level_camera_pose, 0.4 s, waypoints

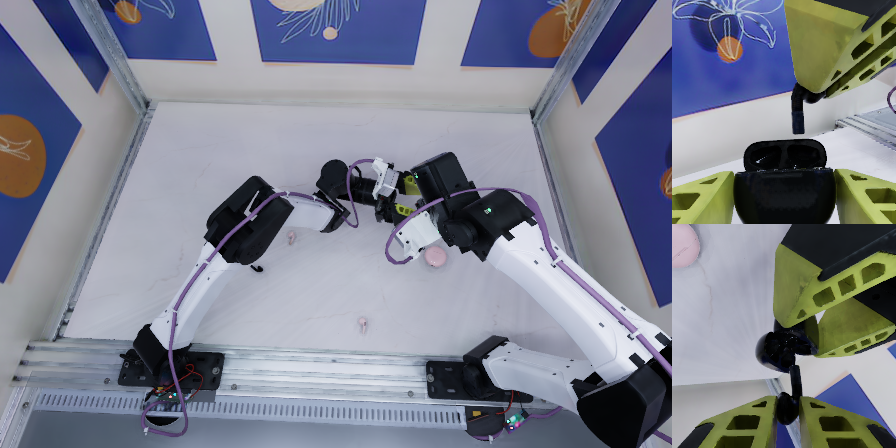R 193 628 405, 12 76 64, -63 -44 64, 13. L 174 675 441, 92 -16 -36, -33 15 -93, 50. Camera 836, -1 86 50, 100 1 0
R548657351512576564437456564013 L543669360592484464467515407050

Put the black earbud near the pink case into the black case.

R547660353512575565437455564008 L543669360592484464467515407045
